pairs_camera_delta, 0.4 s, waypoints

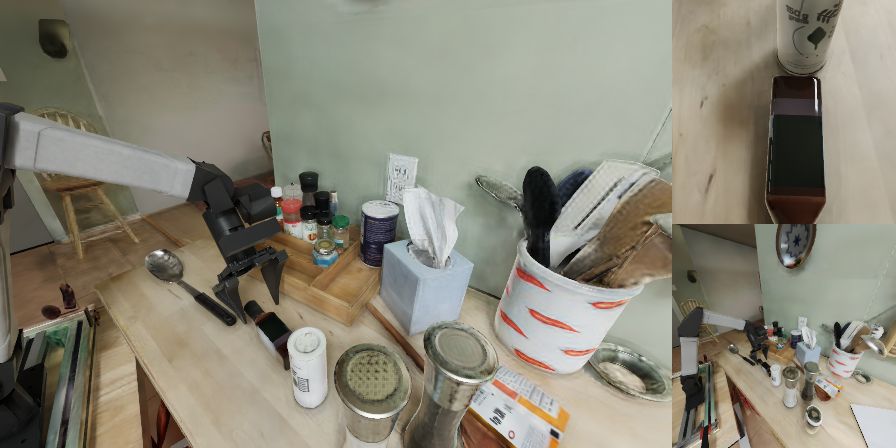R -144 159 515, 48 88 -8, -71 34 -61, 65. Camera 414, -1 -88 -48

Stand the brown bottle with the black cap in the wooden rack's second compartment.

position x=+5 y=-35 z=-34 rotation rx=+14.8 ry=-6.4 rz=+11.7 grip=-3
